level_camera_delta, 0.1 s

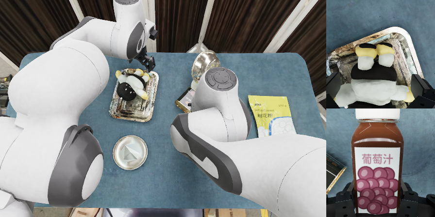R 130 714 229, 1 100 1, -8 1 -100, 45. L -94 726 485, 0 100 1, 85 0 -52, 85. Camera 854, 1 93 37, 100 -1 0

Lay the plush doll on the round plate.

R501493493499499500460 L501504504499498500500
